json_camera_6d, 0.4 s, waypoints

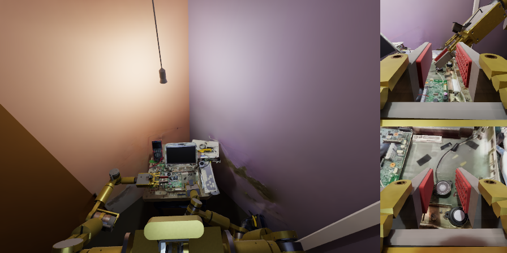R 1 420 1270, -10 1 100, 99 -12 10, 26. L -171 377 1204, 100 -2 2, 3 69 -72, 29. Camera 1237, -1 -70 -71
{"right": {"position": [0.001, 0.420, 1.270], "rotation": [-0.120, -0.993, -0.002, 0.988, -0.119, 0.098], "gripper": 0.026}, "left": {"position": [-0.171, 0.377, 1.204], "rotation": [-0.005, -0.722, -0.691, 0.031, 0.691, -0.722], "gripper": 0.029}}

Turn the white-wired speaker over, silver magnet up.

{"right": {"position": [-0.002, 0.424, 1.275], "rotation": [-0.174, -0.985, -0.003, 0.979, -0.173, 0.106], "gripper": 0.028}, "left": {"position": [-0.170, 0.377, 1.205], "rotation": [-0.005, -0.723, -0.691, 0.032, 0.690, -0.723], "gripper": 0.031}}
